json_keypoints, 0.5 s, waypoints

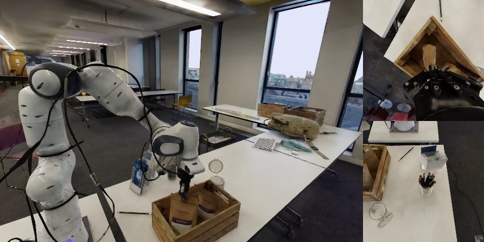R 431 -208 189, -2 0 -100, 76 65 -1, 3. Camera 35 -720 720, 57 78 -27, 81 -58 2
{"arm": {"points": [433.3, -207.7, 309.1, 422.3, -215.0, 189.3, 439.8, -200.1, 189.0]}}

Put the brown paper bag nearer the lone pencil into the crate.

{"arm": {"points": [431.3, -205.5, 310.8, 424.2, -211.4, 190.7, 439.5, -198.2, 190.8]}}
